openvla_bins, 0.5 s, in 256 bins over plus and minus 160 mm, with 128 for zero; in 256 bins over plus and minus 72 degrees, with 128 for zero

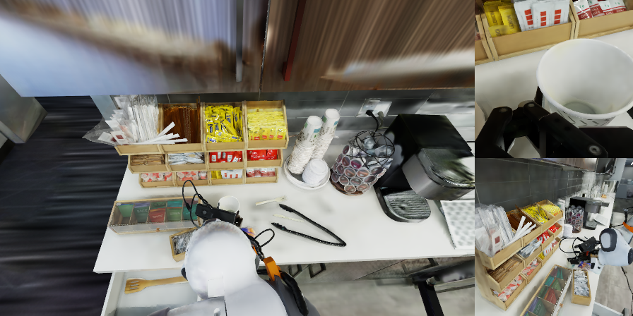R -37 214 908, 24 -31 92, 96 23 -17, 81. Camera 943, 1 -61 -79

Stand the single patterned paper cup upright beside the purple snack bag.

128 133 135 128 128 128 232
